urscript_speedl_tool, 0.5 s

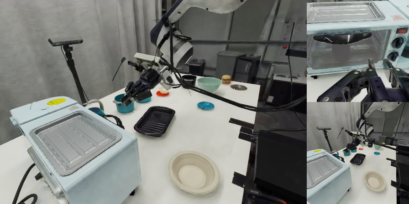R -115 256 509, -69 41 -60, -67 -4 74, 21. Camera 452, -2 46 89, 100 3 0

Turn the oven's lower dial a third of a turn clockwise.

speedl(in_tool([-0.063, 0.087, 0.133, -0.08, 0.15, 0.02]), a=5)
rq_move(197)
